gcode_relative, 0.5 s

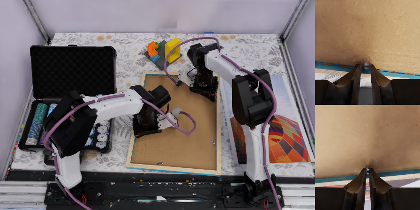R 372 -194 47, -2 -8 -100, 96 -30 1, 7. L 225 89 26, 0 -4 -100, -99 -12 0, 16. Camera -186 -5 929, 51 3 -86, 2 -100 -2

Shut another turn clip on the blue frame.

T1 G91 G1 X0.0 Y0.0 Z0.0 A0.0 B0.0 C0.0 S0.0
T2 G91 G1 X1.2 Y-1.4 Z19.1 A-0.3 B-0.2 C0.0 S15.7
